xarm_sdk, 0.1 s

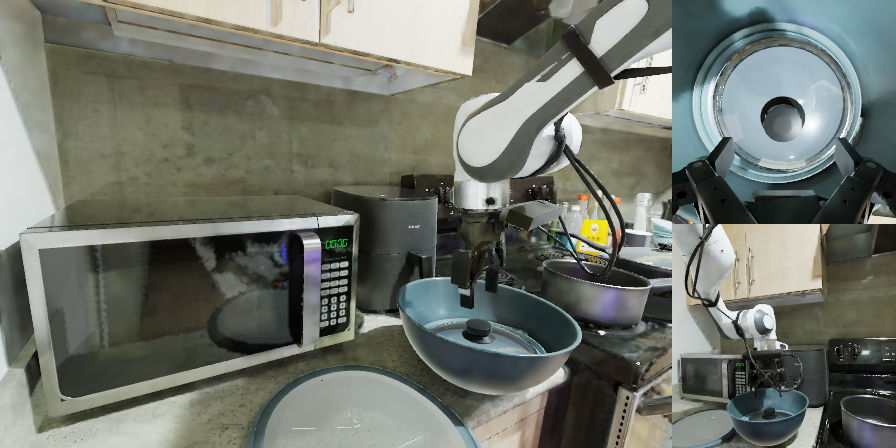R 546 2 137, -6 -7 -100, 27 -96 5, 88. Camera 161 477 375, 89 -42 -19, -42 -90 3
arm.set_servo_cartesian([545.5, 1.8, 137.3, 177.1, 4.6, 15.5])
arm.set_gripper_position(850)

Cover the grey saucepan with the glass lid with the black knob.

arm.set_servo_cartesian([545.2, 1.2, 127.9, 177.2, 4.5, 15.5])
